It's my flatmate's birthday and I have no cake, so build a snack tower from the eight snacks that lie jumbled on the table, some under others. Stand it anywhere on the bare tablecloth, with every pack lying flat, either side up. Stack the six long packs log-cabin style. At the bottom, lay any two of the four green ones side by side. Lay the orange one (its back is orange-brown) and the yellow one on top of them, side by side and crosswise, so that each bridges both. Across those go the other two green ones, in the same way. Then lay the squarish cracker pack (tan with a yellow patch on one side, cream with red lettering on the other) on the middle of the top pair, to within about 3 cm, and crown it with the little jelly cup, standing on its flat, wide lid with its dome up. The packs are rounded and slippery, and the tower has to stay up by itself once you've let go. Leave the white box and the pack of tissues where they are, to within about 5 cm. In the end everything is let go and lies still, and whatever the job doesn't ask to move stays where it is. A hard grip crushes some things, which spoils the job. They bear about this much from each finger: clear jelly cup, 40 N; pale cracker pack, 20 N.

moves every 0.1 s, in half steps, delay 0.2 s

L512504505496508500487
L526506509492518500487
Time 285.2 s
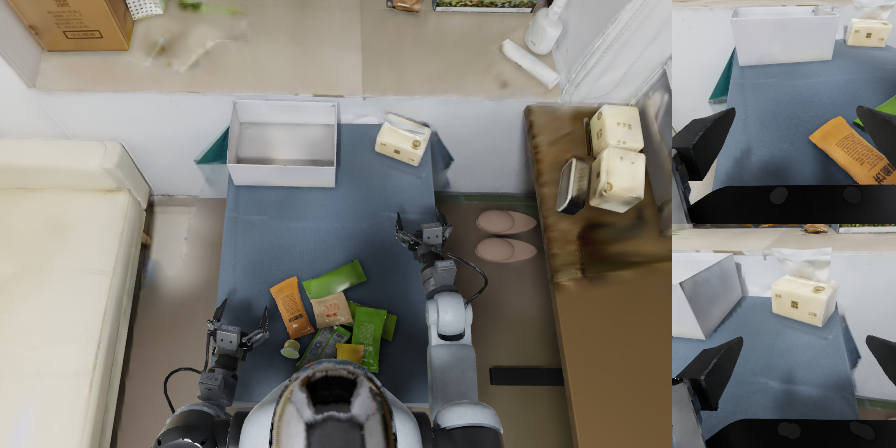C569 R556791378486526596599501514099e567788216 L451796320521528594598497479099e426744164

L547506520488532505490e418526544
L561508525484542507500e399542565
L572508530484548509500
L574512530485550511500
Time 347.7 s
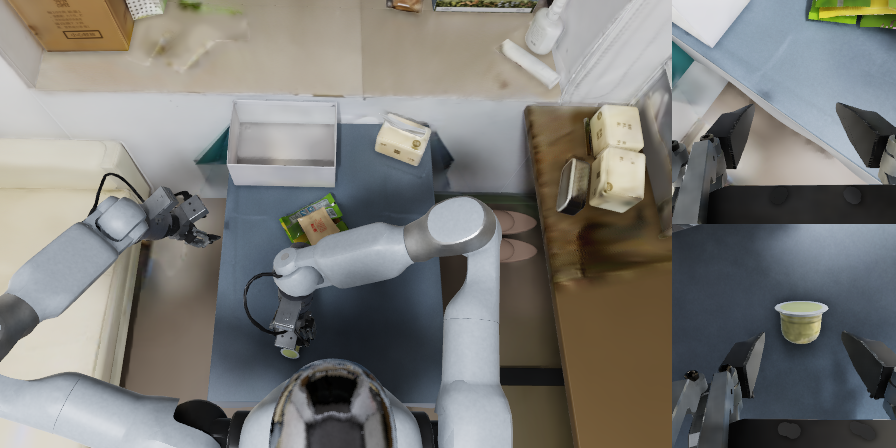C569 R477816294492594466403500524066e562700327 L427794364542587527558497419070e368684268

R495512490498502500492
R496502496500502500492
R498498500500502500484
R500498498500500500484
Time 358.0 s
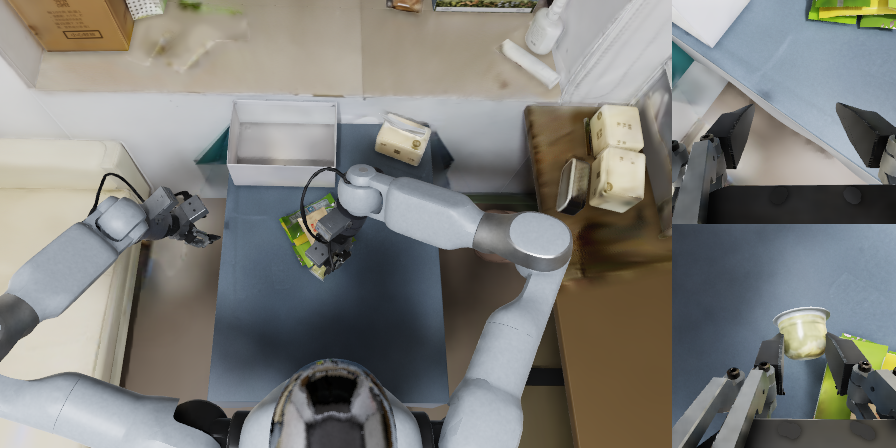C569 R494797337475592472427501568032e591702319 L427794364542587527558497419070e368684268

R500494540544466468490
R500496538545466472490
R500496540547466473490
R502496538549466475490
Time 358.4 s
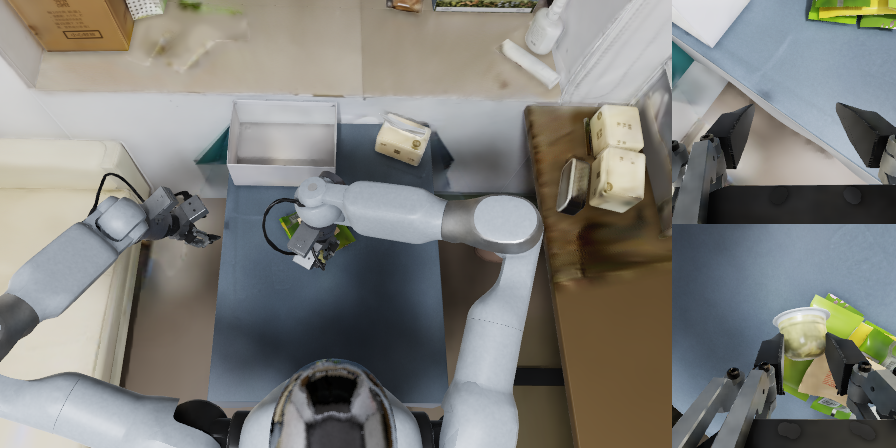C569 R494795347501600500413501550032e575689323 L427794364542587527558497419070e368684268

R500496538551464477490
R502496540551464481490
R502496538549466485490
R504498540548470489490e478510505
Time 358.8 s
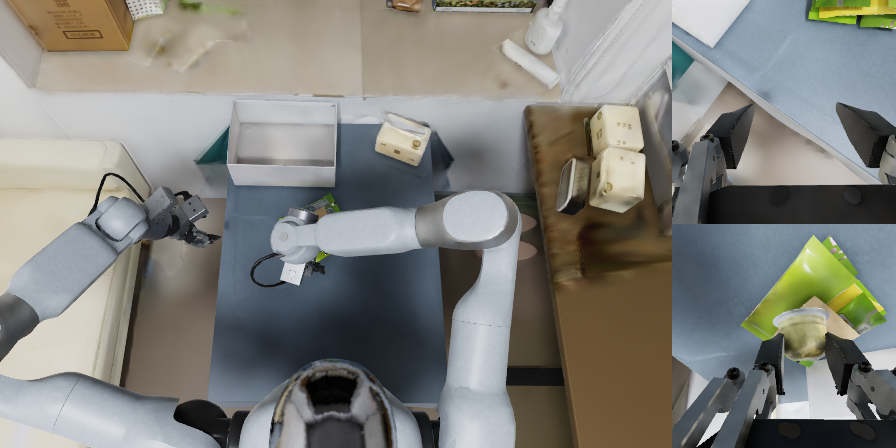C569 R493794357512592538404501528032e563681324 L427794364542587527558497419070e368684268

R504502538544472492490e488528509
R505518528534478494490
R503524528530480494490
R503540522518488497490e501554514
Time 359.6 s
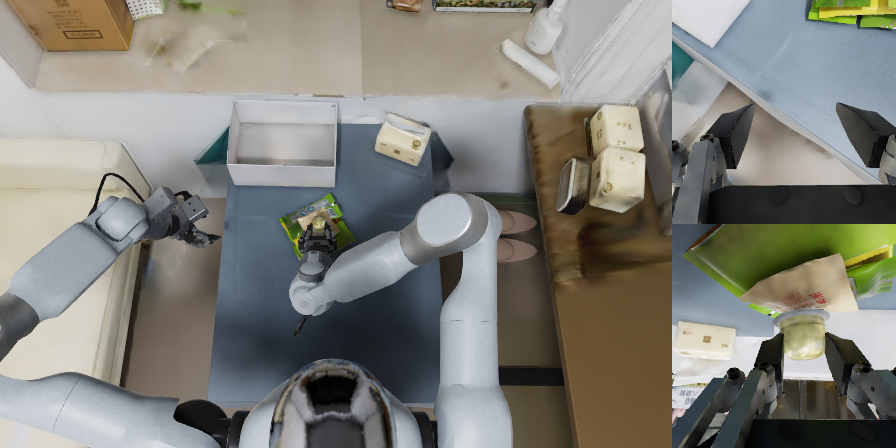C569 R493800370502565576400502501032e557690326 L427794364542587527558497419070e368684268

R500506502500500500526e530546504
R502504502500502502521
R498502500500500500507
hold
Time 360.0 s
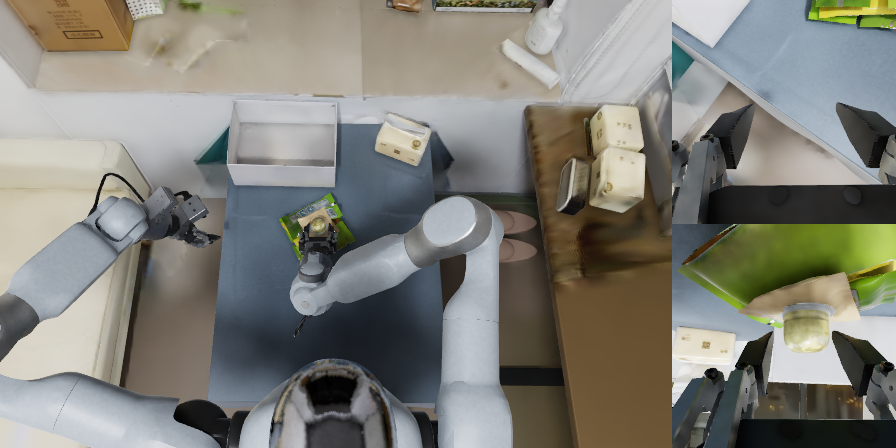C569 R493803370502565576400502501053e561697327 L427794364542587527558497419070e368684268

hold
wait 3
R500484494
R499470486
R497448472e530498496
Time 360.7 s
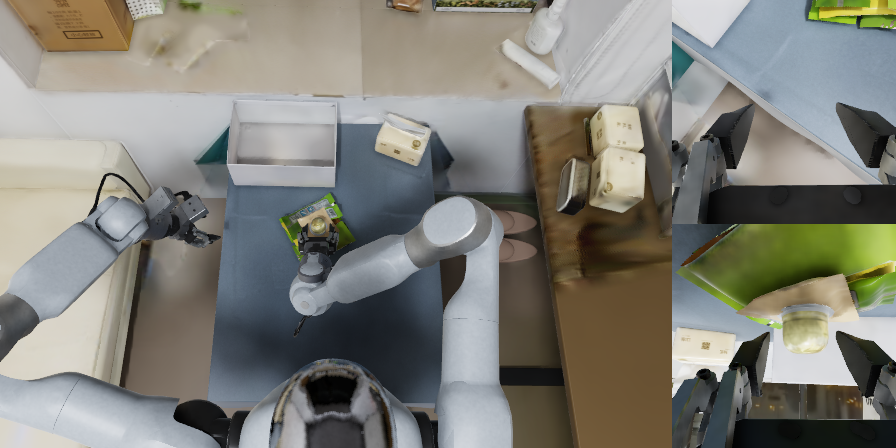C569 R493802370502565576400502501057e561697327 L427794364542587527558497419070e368684268

R500436462e538496496
R497428442
R494422428
R495442436
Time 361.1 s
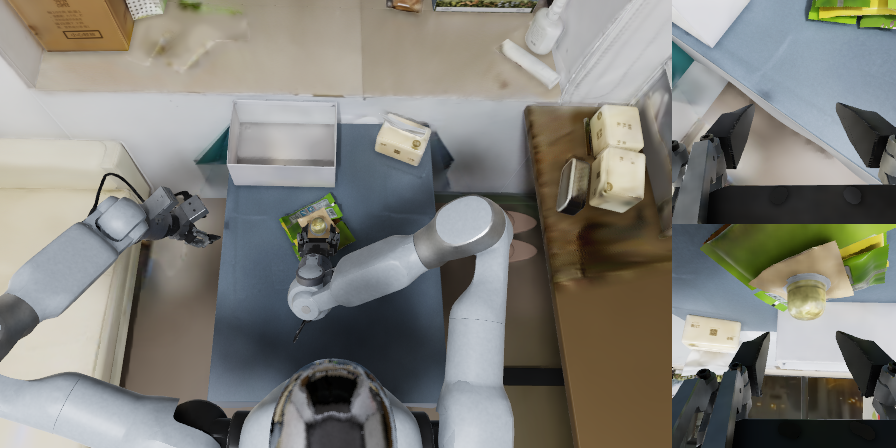C569 R494792365503565576400503502057e565695326 L427794364542587527558497419070e368684268

R495464448
R498486470
R497496488
hold
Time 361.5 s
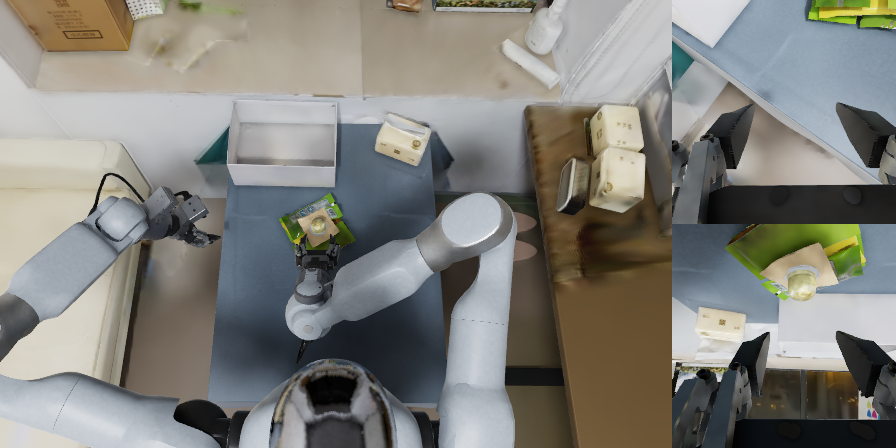C569 R493782354503565576400503501057e565688325 L427794364542587527558497419070e368684268

hold
hold
hold
hold
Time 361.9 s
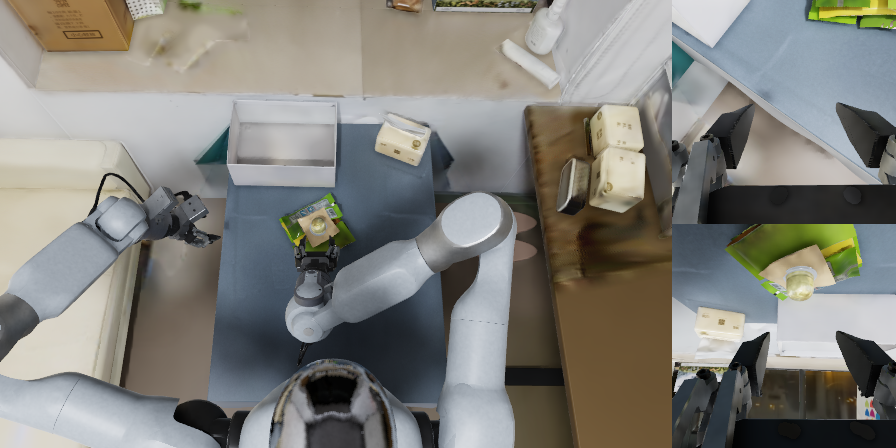C569 R493781354502565576400502501057e564688325 L427794364542587527558497419070e368684268

hold
hold
hold
hold
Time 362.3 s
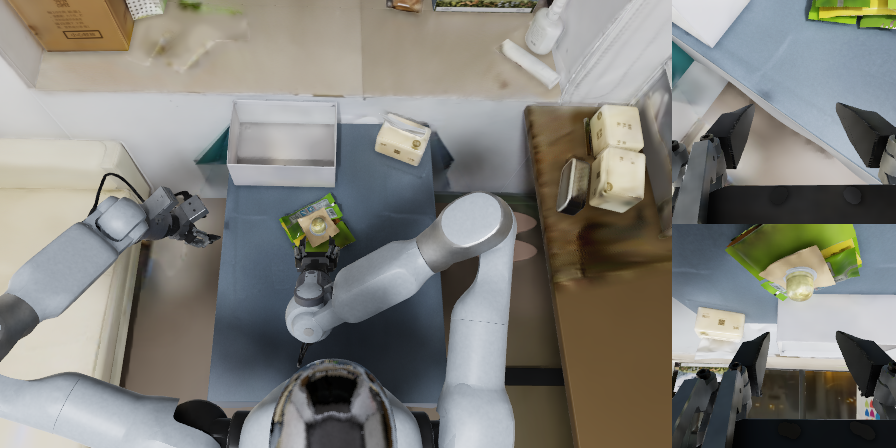C569 R493781354502565576400502501057e564688325 L427794364542587527558497419070e368684268

hold
hold
hold
hold
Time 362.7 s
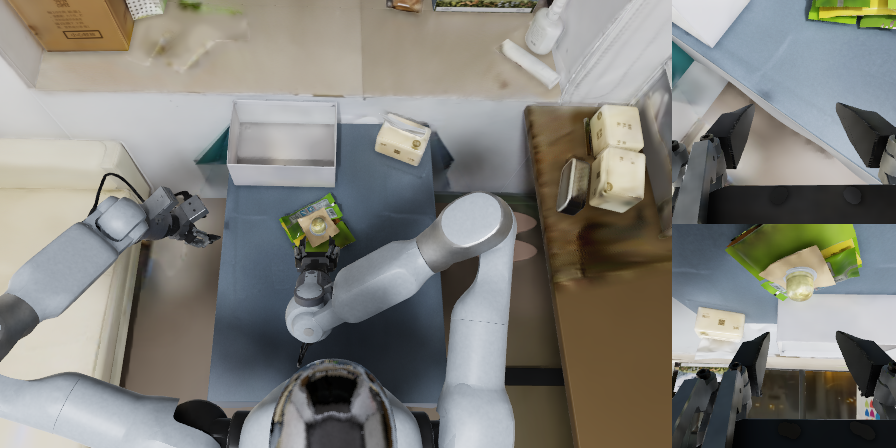C569 R493781354502565576400502501057e564688325 L427794364542587527558497419070e368684268

done
